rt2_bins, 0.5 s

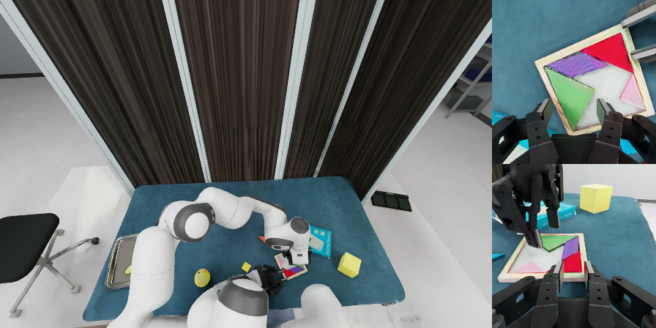R 242 -181 25, 30 -89 -35, -95 -32 0, 26. L 322 -256 34, -1 -12 -99, 4 99 -12, 55. Camera -47 -15 1090, 69 -1 -72, -2 -100 -1

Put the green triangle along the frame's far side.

0 128 128 128 129 128 129 177 128 129 123 128 128 128 91
